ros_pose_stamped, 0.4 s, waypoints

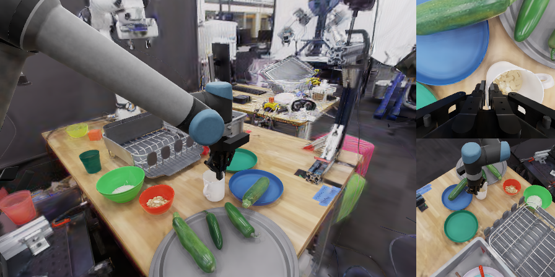R 633 -138 72, -3 0 -100, -100 0 3, 4. Camera 203 -545 495, 62 66 -43, 71 -70 -6
pose: {position: {x: 0.6328, y: -0.1378, z: 0.0724}, orientation: {x: 0.708, y: -0.706, z: -0.009, w: 0.012}}
gripper: {position: 0.0044}

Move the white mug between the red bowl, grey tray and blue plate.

pose: {position: {x: 0.6306, y: -0.1367, z: 0.0673}, orientation: {x: 0.707, y: -0.707, z: -0.017, w: 0.016}}
gripper: {position: 0.0000}
